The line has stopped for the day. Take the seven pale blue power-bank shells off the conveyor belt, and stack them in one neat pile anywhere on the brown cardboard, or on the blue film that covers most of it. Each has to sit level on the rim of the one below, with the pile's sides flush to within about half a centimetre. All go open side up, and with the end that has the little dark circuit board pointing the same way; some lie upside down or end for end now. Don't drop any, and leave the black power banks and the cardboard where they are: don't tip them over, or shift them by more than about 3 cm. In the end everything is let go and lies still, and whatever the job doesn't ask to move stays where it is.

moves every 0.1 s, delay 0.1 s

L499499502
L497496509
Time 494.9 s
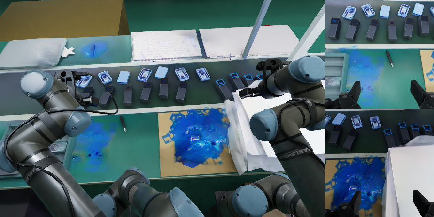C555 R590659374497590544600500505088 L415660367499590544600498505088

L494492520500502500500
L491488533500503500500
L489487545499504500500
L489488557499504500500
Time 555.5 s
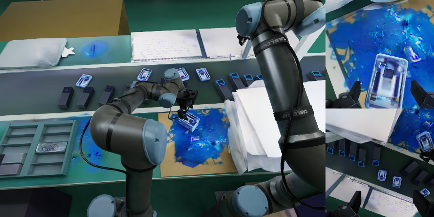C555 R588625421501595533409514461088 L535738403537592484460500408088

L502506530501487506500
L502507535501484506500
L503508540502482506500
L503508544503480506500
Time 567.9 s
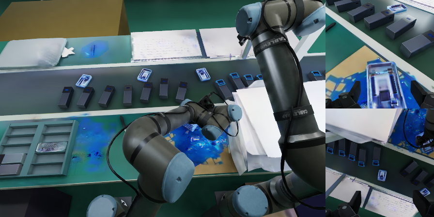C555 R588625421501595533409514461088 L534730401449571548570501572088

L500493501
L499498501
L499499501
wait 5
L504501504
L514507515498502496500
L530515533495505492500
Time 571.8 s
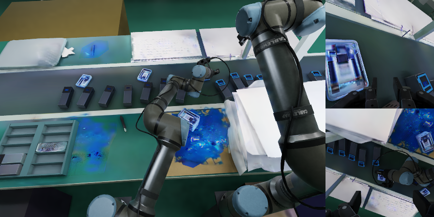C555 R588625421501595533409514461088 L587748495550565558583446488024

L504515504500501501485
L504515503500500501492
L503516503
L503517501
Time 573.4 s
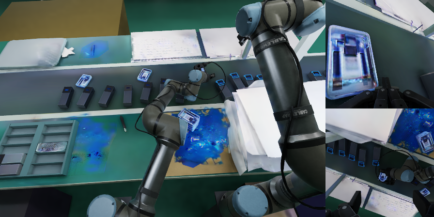C555 R588625421501595533409514461088 L582758496550565558584446489000

L485498498
L484498499
L483498498
L483498499
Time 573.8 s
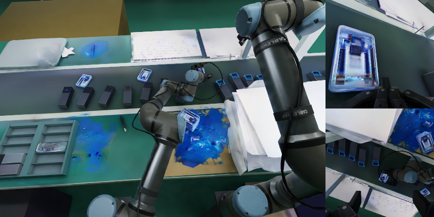C555 R588625421501595533409514461088 L577758495550565558584446488000

L485499498
L486499499
L488499499
L488499499
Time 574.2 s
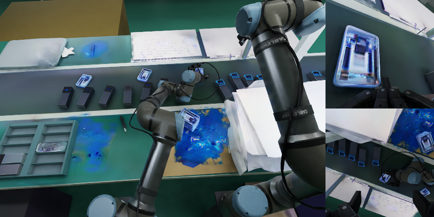C555 R588625421501595533409514461088 L572757494550565558584446488000

L491499499
L494493500
L498487500
L499483500
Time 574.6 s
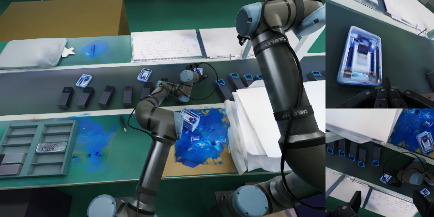C555 R588625421501595533409514461088 L569756494550565558584446489000

L499482500
L499484500
L499490500
L499496500
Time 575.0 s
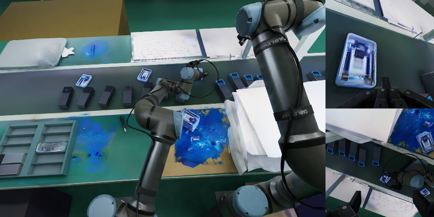C555 R588625421501595533409514461088 L569751494550565558584446489000

hold
hold
L495498504503502506540
L491496507505504511540
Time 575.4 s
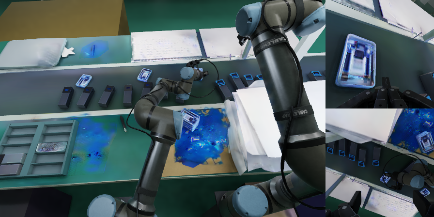C555 R588625421501595533409514461088 L569750494549565558584447488000

L492496507505504510540
L495494505505503509540
L495495505505503510540
L494495506505503511540
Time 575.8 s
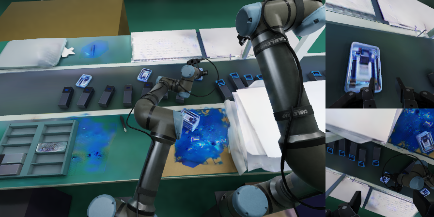C555 R588625421501595533409514461088 L566750496543568559589459482047

L494495506505503510535
L495496505504503509522
L495496504504503509508
L496496504503503507500
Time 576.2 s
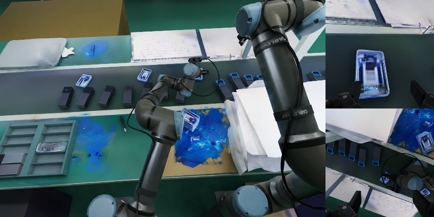C555 R588625421501595533409514461088 L563748498536570561593472477087

L497498503504502507500
L497497504504502506500
L497499503503502506500
L497499503502502505500
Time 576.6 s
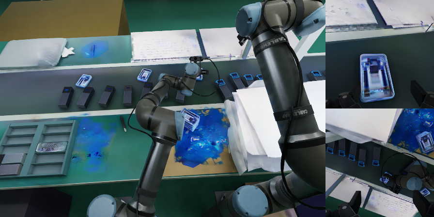C555 R588625421501595533409514461088 L561747500532570563595481473087

L497501502502501505500
L498501502502501505500
L500502501501501504500
L500501501501501503500
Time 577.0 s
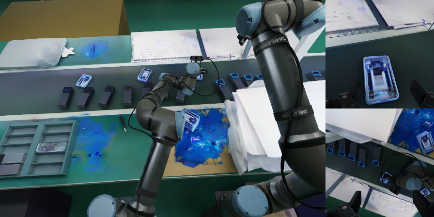C555 R588625421501595533409514461088 L560746501528571565595488472087

L499502501501501503500
L499501501501501503500
L499502501501501503500
L500501501501501503500
